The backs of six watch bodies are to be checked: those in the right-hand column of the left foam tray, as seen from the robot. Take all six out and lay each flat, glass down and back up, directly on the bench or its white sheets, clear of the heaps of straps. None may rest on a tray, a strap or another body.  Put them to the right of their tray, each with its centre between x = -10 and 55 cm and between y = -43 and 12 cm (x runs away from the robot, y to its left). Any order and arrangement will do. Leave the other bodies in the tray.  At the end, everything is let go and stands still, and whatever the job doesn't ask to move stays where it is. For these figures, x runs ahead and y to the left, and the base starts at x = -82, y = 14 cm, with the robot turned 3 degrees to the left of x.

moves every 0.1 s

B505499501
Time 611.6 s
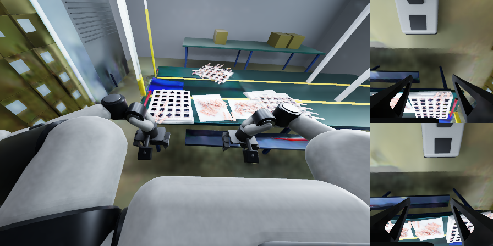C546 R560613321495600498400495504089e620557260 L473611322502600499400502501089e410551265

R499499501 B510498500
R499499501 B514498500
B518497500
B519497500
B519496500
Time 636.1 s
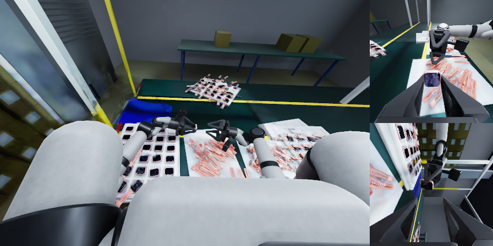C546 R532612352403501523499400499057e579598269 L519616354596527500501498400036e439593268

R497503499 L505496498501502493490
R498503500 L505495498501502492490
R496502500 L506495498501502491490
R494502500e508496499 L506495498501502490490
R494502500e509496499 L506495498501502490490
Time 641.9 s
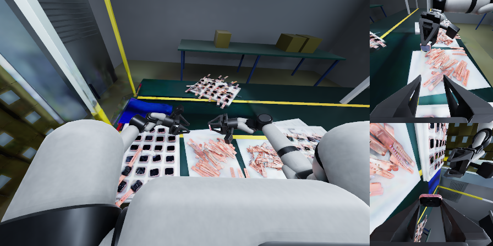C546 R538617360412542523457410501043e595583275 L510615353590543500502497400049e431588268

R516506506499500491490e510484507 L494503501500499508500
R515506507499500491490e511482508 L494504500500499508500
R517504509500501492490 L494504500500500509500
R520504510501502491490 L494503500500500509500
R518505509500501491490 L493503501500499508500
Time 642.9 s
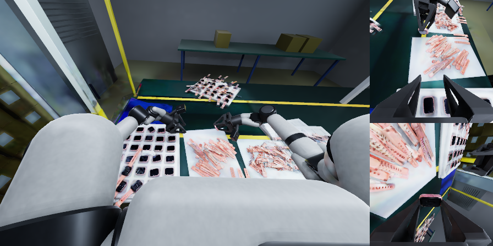C546 R549622365424562520437422502043e599573282 L505616353577563501505496400049e426580272

R520503511501502491490 L493503501500499508500
R518505509501501491490 L494503501500499508500
R515507506500501493490 L495503500500500507500
R514507506499501493490 L495503500501500507500
R514507507499500492490e499488509 L494503500500500508500
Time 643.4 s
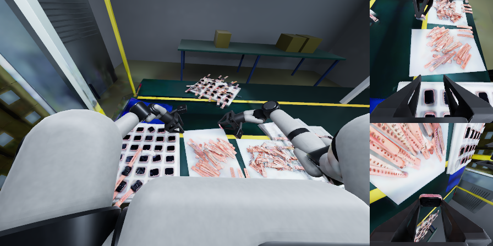C546 R556624368433571522428431502043e599569284 L502617353569572501506496400049e425577274

R515506508500500492490e499486510 L494503500500500508500
R516503510501500492490 L493502501500499508500
R517503510501501492490 L493502500500499508500
R511503507500501494490 L495502499500500506500
R510505506500500494490 L495502500500500506500
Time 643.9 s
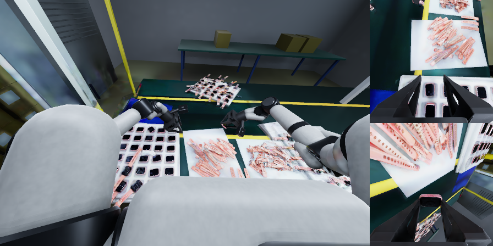C546 R562626372442578522420440502043e598565288 L499618354560580502508496400049e424573276

R514508507500500492490 L494504499500500508500
R515507507499501492490 L494503499500500508500
R514505507499501492490 L493502500500500508500
R514506507500500492490 L492502500499500509500
R511505505500500494490 L495502499499500506500
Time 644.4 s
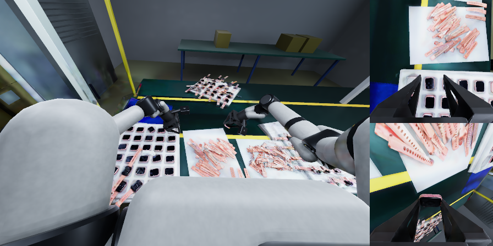C546 R568629375452585522413451502043e596562291 L497619353550587502509497400049e424569279

R509505505500500494490e496491507 L495502501500499506500
R511506507500500492490e494490509 L493505500500499508500
R515505510501501491490 L493504500499500509500
R514504510501501492490 L492504501499499509500
R512505508500501492490 L493504502500499508500
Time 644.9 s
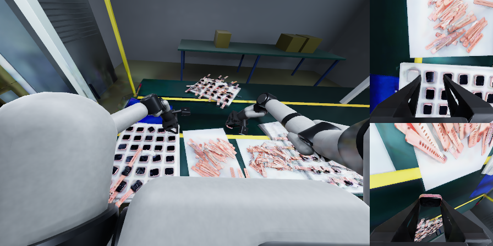C546 R574632377463591521408462502043e593559295 L494619354538592502511497401049e425565282

R511506507500500492490 L494504501500500508500
R512507508500500490490 L493505501499499509500
R513507508500501490490 L492504502499499510500
R512507508501500490490 L493504502499499510500
R513509508501500488490e487489510 L493504502500499512500
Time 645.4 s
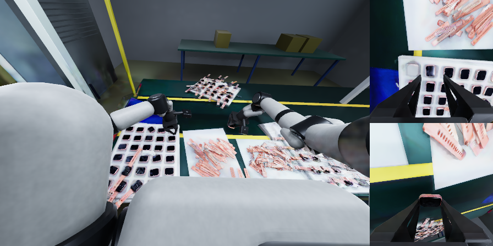C546 R579637380479596520402478502043e587557299 L490622354521598501513498401049e427560287

R512511506500501487490e485488511 L493505502500499513500
R511508507500501487490 L494505502499499512500
R507502507501500491490 L495502503500499508500
R506505505500500493490 L496504502500500506500
R508508504500501492490e486496507 L496508501500500507500
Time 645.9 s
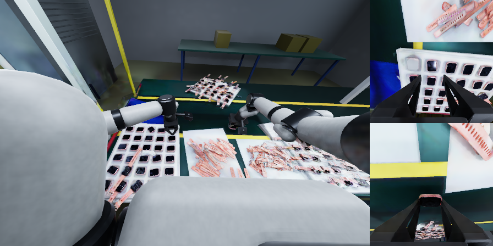C546 R584641382496598519400496502043e581554303 L487624354505600500514500401049e431556291

R503509503500501494490 L496510500499499507500
R501507503501500496490 L499509500500500504500
R503507502 L499508502
R505508500 L499510500
R505508499 L499510500
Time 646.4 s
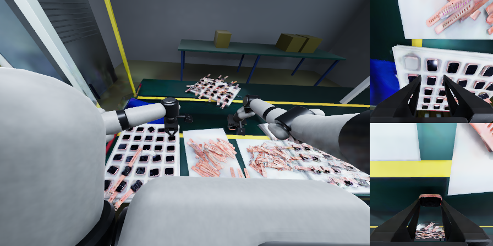C546 R583644383500598521400500502043e578555304 L486626354500600500515500401049e433556293

R503508499 L500510499
R504507500 L500511499
R504506500 L501510499
R504506500 L500510500
R504507499 L500510499
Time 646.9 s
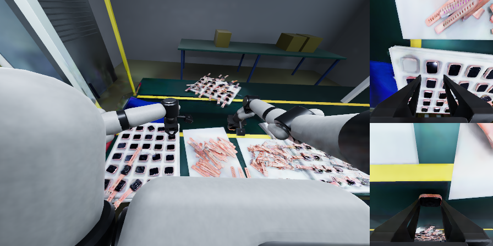C545 R583642385500598521400500502043e578553306 L486625356501600500515500401049e433554294

R504505500 L500509499
R504504500 L500509500
R503505500 L500510500
R503503500 L500509499
R503503499 L501508500
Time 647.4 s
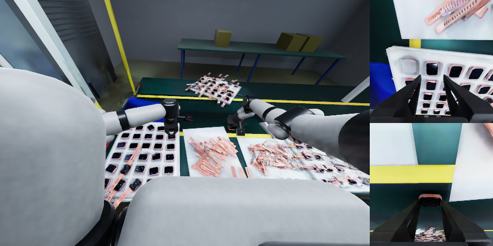C545 R580646387500598521400500502043e575557308 L483630358500600500515500401049e430559297

R504503499 L501508500
R504503500 L501509500
R504503500 L500509500
R504504499 L500508500
R504501500 L500505500
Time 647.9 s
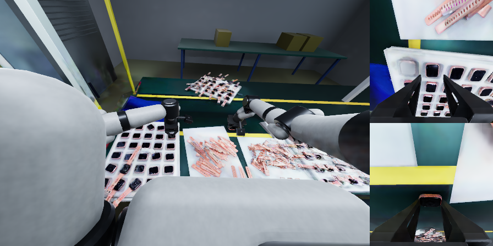C545 R580646387500598521400500502043e575557308 L483630358500600500515500401049e430559297

R504500500 L500504499
R504500500 L500504500
R504500500 L500504500
R503500500 L500503499
L501502499
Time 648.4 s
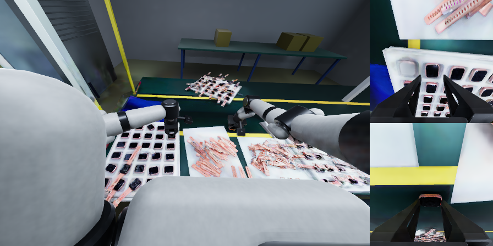C545 R581646387501598520400500502043e575557308 L483631358500600500515500401049e430560297

hold
hold
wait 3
R500501500500500500515 L501506500
R500501500500500500515 L501511500
R500501500500500500512 L500513499
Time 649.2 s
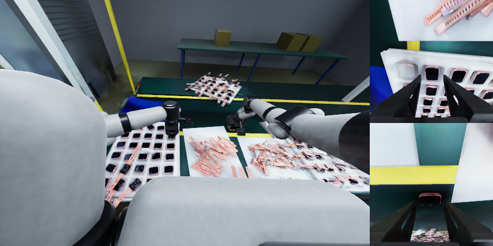C545 R581646387501598520400500502055e575557308 L484633358500600500514500401049e431561296

L499511499
R500498500 L499509500
R500495500 L500507501
R500490500 L499505501499500500489
R503487500 L499503501500500500489
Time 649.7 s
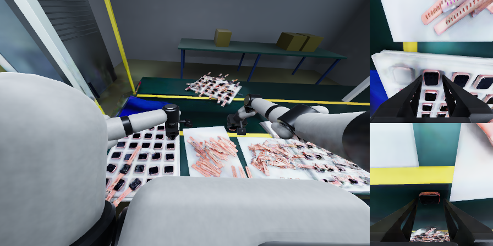C545 R581644386500598520400499503056e577555308 L484637358500600500514500401041e432563296

R501488502 L499502501500500500494
R499488501500500502500 L499502500
R497489498500500504500 L499503500
R495488496500499508500 L499504501
R496487496500499510500e511494495 L499505501
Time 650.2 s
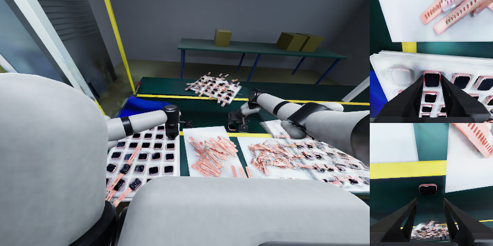C545 R580638386494598521400494503056e581552306 L484638357500600500513500401038e432564296

R493489494500500514500 L499504501
R490490493500500516500 L499503501
R490491492500499517500 L499503501500500500487
R490493491500499517500 L499503501500500500487
R489494491499500517500 L499503500499499500489
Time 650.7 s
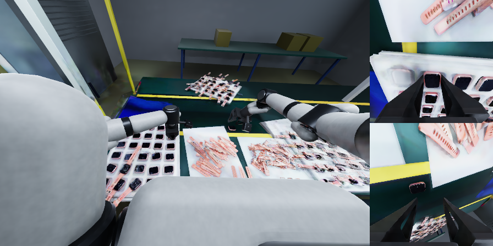C545 R575631384465591522407464503056e586552303 L484638358500600500513500401036e432564296

R489494491499500517500 L499502499499499500490
R488494491500500517500e511522490 L499497499499500500490
R490497490500500517500e518535484 L499492499
R491501487499499514500 L499487500500500497490
R489504486498499512500 L500486501501499494490
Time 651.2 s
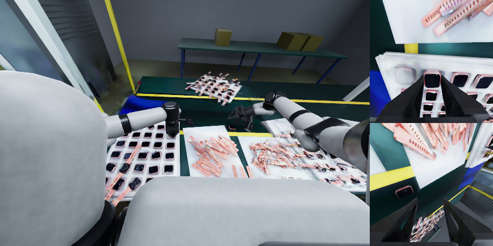C545 R579621377442578523420440503056e600555294 L493629355503600500512500401036e438558293

R486500488499499512500 L499489500500499493490
R486495490500499512500 L502491498500500491490
R487494490500499511500 L505492497500501489490
R487496489500499511500 L504492498500501489490
R489498491500499509500 L502494497500501491490
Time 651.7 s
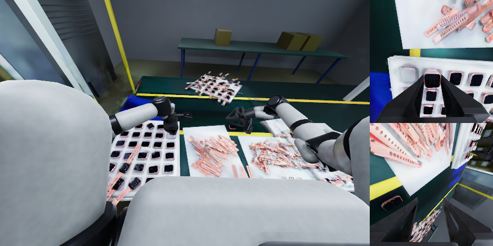C545 R573617373430567524431427503056e602562290 L495624355518598500511498401036e433560289

R489498491499499508500 L504494498500501492490
R486495490499499509500 L507493498500501491490
R484494490500499510500 L508492498501501490490
R488497490500499508500e506506491 L507493498501501490490
R489499490500499508500e506506491 L507495497500500490490
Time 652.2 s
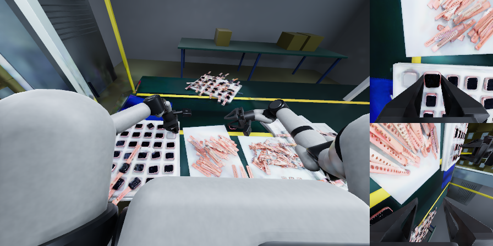C545 R568614369420555523444417503056e604567286 L499620355536593501509498400036e430563284

R488497490500499508500 L508494498500500490490
R485495490500500509500 L509493498500501490490
R486497490500500508500 L509493498500501491490
R492500493500500505500 L505496498500501494490
R492499493500500505500 L506496498501501494490
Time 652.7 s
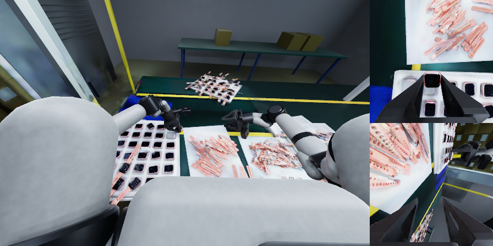C545 R562612365413544523455411502056e605570282 L503617354549587501508496400036e430568281

R488495493500500507500 L507494498501501492490
R487496491500499508500e497517491 L509493498501501490490
R487498491500500508500e495519490 L509494498500501490490
R488501492500499506500 L507497498500501494490
R485500491500499507500 L508496499500501494490
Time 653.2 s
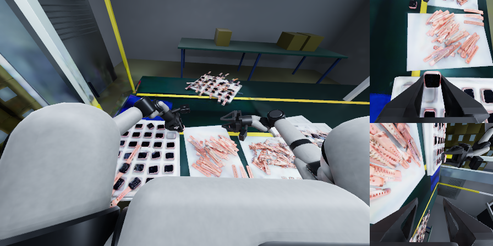C545 R558610362409534524465406502056e604576278 L506615354560580501506496400036e429572278

R485497491500499508500 L511493499501501491490
R484495491500499509500 L512493500501501489490
R485497491500500508500 L511494498501501490490
R488496494500500506500e492516493 L508496499500501493490
R489497493500499506500e489518494 L507496499500500493490
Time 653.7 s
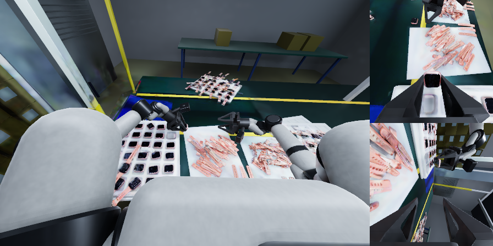C545 R553608360406524525476403502056e603580275 L511613353571570501505496400036e431576276

R486497492500499509500 L511493499501501491490
R480497489500499511500 L511494499501501489490
R482496490500499510500 L512495499500501489490
R484495491501499509500 L510496500500500489490
R484495493501499508500e488516493 L510496500500501489490
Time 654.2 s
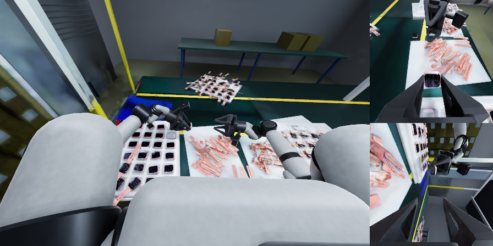C545 R547607356404512524488401501056e600586272 L516610353581558500502497400036e433581273

R484496493500499508500e486516493 L509495500501501490490
R485497493500499507500 L508496500500501491490
R486497494500500505500 L509496499500501490490e510514495
R488497496 L507497500500501490490e510514495
R488499496500499502500 L507497498500501491490
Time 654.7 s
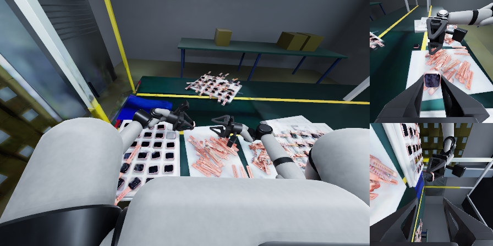C545 R542605354403503524497400501056e595591269 L521608353590543500501498400036e437587271

R489499496e491508497 L506497498500501492490
R488499496500499502500e490509497 L506496500500501493490
R491499497 L503498500499501495490
R493499498 L504498499500501494490
R493499498 L504497499501501492490
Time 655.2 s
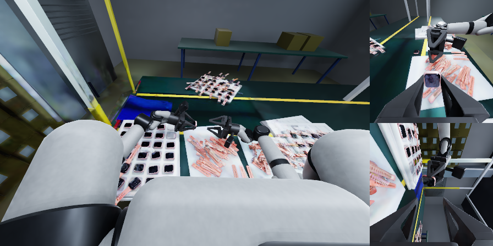C545 R539605354403501524499400501056e593593269 L523607353594534500500499400036e440590270

R492499498 L505498499500501492490
R492499498 L504498499499501492490
R491499498 L504496499500502492490
R492499498 L503497499500501494490
R492499498 L503498499500501493490
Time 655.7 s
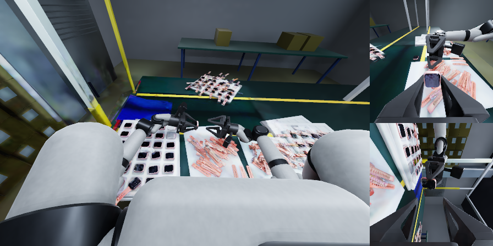C545 R537605354403502524499400501056e592593269 L526606353598521499499499400036e444593268

R491499498 L503497500501501491490
R490499498 L504498500500501490490
R490500498 L504497499500501490490
R492500498 L502497499500501493490
R492499497 L502497500501501493490
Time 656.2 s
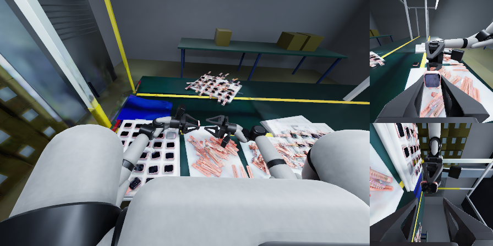C545 R535605354403501524499400501056e592593269 L528605353600507498498500400036e448596267

R492500498 L503497500501502491490
R493500497 L503498500500501493490
R495500498
R495500498 L499498500
R495500498 L499497500
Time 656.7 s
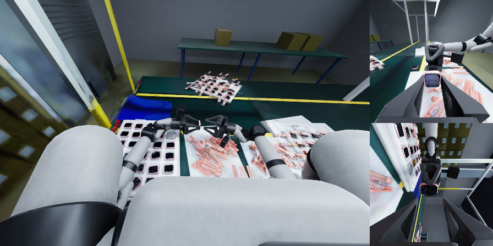C545 R534605354403501524499400501056e591594269 L529605352600500497497500400036e451598267

R496500498 L499497500
R496499498
R497500498
R498500499
hold
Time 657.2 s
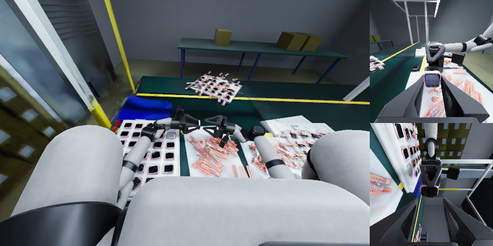C545 R533605354403501524499400501056e591594268 L528605353600500497497499400036e451598267

hold
R494502500
R488503500
R489503499
R490504500
R490504501
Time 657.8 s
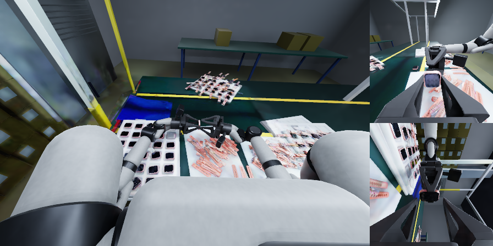C545 R529605354403500524500400501056e589595268 L528605353600500497497499400036e451598267

R488503500
R491503500
R496503500
R498503500
R499503500
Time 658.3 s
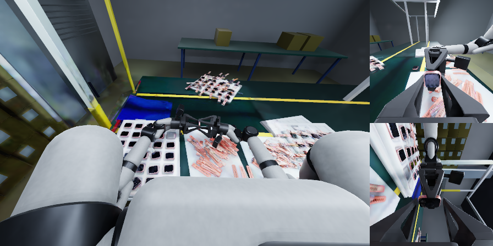C545 R525605354403500523500400501056e588596268 L528605353600500497497500400036e451598267

R499503500
R500503500501500500477
R500503500501500500477
R501500500500500501487
R502501500500500500491
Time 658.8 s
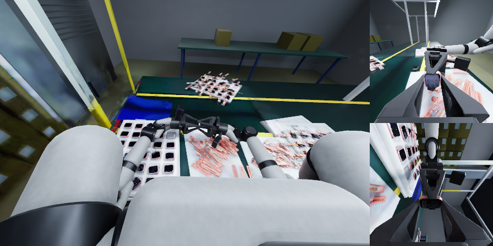C545 R524606354403500523500400500043e587596269 L528605353600500497497500400036e451598267

R502501500500500500491
R501501500500500500491
L500501500500500500515
L500501501500500500515
L499501500500500500512
L498502500
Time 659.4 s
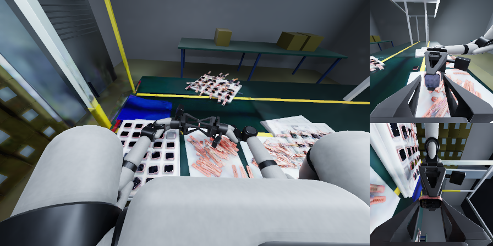C545 R524606354403500523500400500043e588596269 L528605353600499497497500400049e451598267

R505500500 L495502500
R508501500 L491502500
R513501501500500496490 L488503499500500505500
R514501502500500492490 L487504497500500510500
R511502503500500492490 L490503498500500508500
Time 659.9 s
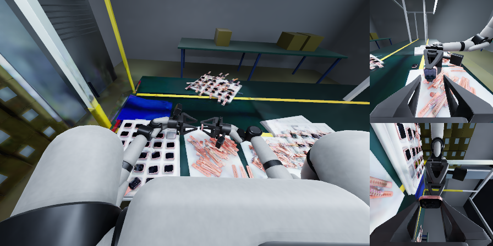C545 R528607353403505523496400502043e590595268 L525604351600504496496499400049e448597266

R511500504501500491490 L490505500500499509500
R512501504501500489490 L491505500499498512500
R515501504500500487490 L489504499500498515500
R510500504500500491490e519485503 L492502501500499510500
R510501503501500492490e517484503 L492504501500499509500
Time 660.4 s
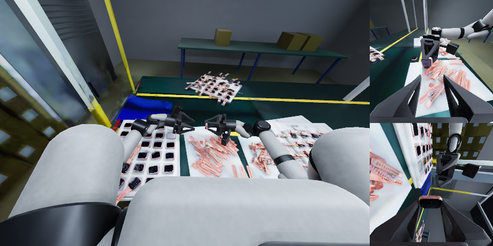C545 R535607355405522523478402502043e598588269 L521605350598521496497498400049e441592266

R511502502501500491490 L491505500499499510500
R514503504500500489490 L490504499500499512500
R513502504500499489490 L490503500501499512500
R513503504500499490490 L491504499500499511500
R514505504500500490490 L491505499500498510500
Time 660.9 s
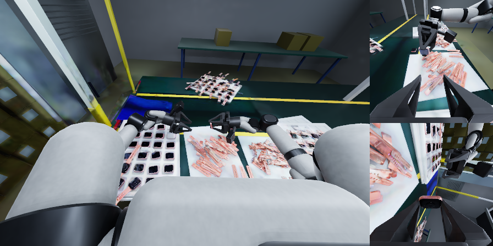C545 R542608357410537523462407501043e604582271 L517605349593537497498498400049e435588267

R513505503500500490490 L491504500500498510500
R514506503500500491490 L491504499500499510500
R512504503500500493490 L492503500500499509500
R512505504499500492490e509486505 L492503500500499508500
R515508503499500491490e509484505 L492505499500499509500
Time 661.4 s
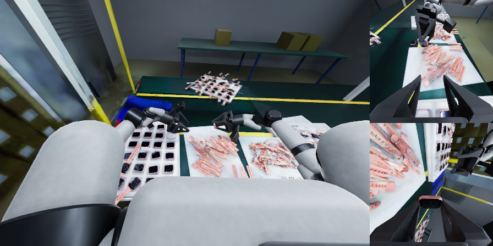C545 R547609358415547523452412501043e607577272 L514606348588548498499497400049e432584267

R517507505500500490490 L491505499500499510500
R517507506500501490490 L492503499501499510500
R516507505500500490490 L491503500501499509500
R516508504499500491490 L491503499500499509500
R516508504499500491490 L491504499500499509500
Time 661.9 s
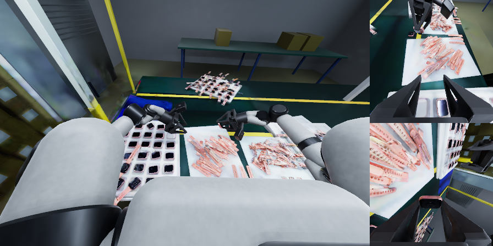C545 R554611360422558523440420501043e610572274 L511607347580560498500497400049e428579269

R516509504500500491490 L492503499501499509500
R516509504500500490490 L491503500500499509500e491483506
R517509504499500490490e505487504 L491503500500499509500e490481507
R512506503500500493490e505487504 L491502502501498507500
R512504504500501494490 L492502501501498507500
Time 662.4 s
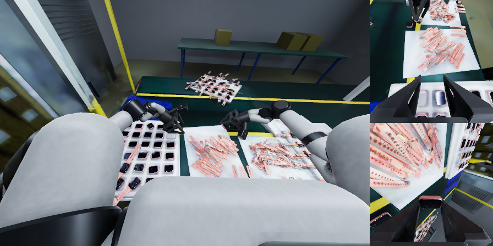C545 R561614361431569522430429502043e611567276 L508608346571571499502497400049e425572271

R514505504500501493490 L493504498500499508500
R516508505500500491490 L492503500500499509500
R517509505500500490490 L491501501501499509500
R516509504499500491490 L491502500501499509500e494482506
R510506502499500494490 L493502500501499506500e494484505
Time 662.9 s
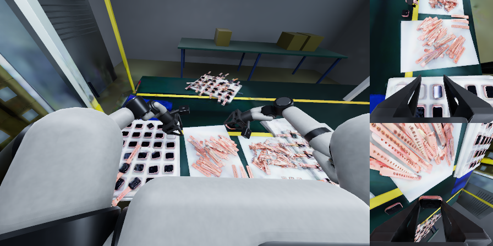C545 R568617364440577522421439502043e612564278 L506609344561579499502497400049e423567273

R510506503500500494490 L491501502501499507500
R511508503500500492490e502490504 L490503501500499508500
R514510504500500491490e501488505 L490503499500499509500
R516507506500500491490 L490502499500499509500
R518505507500501491490 L491502499500499509500
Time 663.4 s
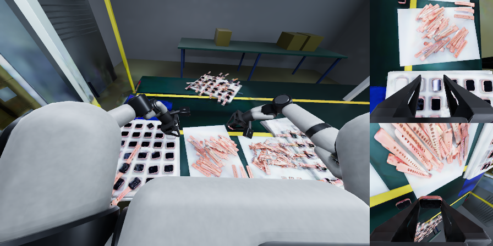C545 R574620365451584522414449503043e611560280 L502610343551586499504497400049e422561276

R514506505500501491490 L491502499501499509500e498481508
R513510503500500490490 L491502498500499510500e499480508
R514511503500500490490 L488501502501498511500
R514510504500500490490 L488501504501498510500
R511507503500500492490 L491502502501499508500
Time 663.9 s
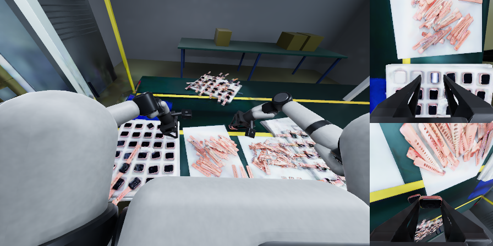C545 R581623367464590522407462503043e611558282 L499611341537593500505498400049e423554279

R511508503499500491490e498492506 L492504500500499508500
R513510503499500489490e497491507 L491504500500499510500e504484510
R515509506500500488490 L491503500500499511500e506482512
R513507507501500489490 L491500504502498511500
R511510505500500488490 L491501505502498512500
